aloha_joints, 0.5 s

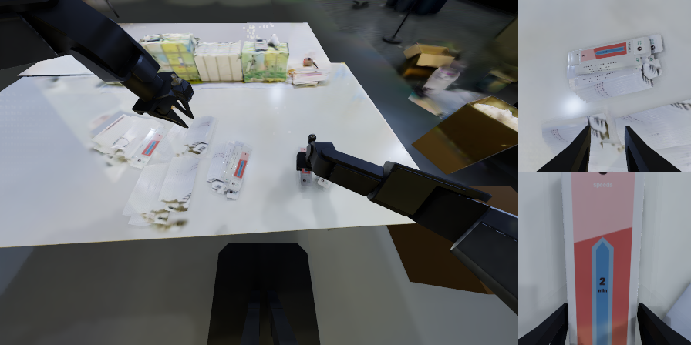R joints -39 30 69 -92 -59 -61 63, 550 -173 26, 24 -2 -97, -9 -100 0, 56. L joints 97 -55 -98 99 56 -61 -41, 523 215 301, 14 -32 -94, -91 33 -25, 28. Torso joints 20. Base. Camera 217 25 555, 50 0 -86, 0 -100 0
[1.688, -0.956, -1.705, 1.727, 0.985, -1.061, -0.718, 0.28, -0.681, 0.516, 1.206, -1.598, -1.022, -1.058, 1.096, 0.56, 0.020, 0.000, 0.000, 0.000]

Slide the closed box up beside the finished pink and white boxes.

[1.688, -0.956, -1.705, 1.727, 0.985, -1.061, -0.718, 0.29, -0.678, 0.512, 1.203, -1.599, -1.021, -1.071, 1.094, 0.35, 0.020, 0.000, 0.000, 0.000]
